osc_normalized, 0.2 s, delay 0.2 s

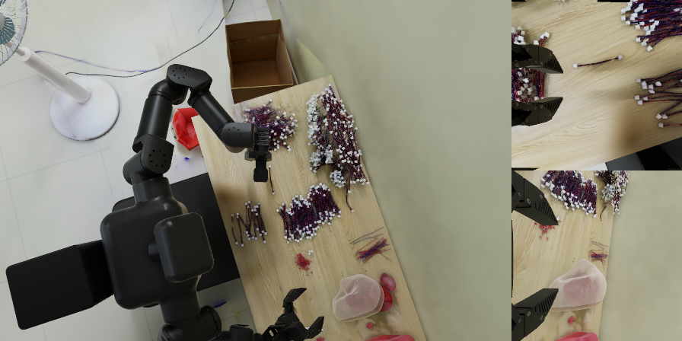R 374 -346 135, 78 21 -59, 25 -97 -1, 108. L 333 214 69, 1 0 -100, -94 34 -1, 45. Camera 266 26 1421, 3 11 -99, 96 -30 0

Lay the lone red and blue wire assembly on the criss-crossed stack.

[0.000, 0.000, 0.000, 0.000, 0.000, 0.000, -1.00, 0.079, -0.094, -0.116, 0.004, -0.009, 0.026, 0.56]
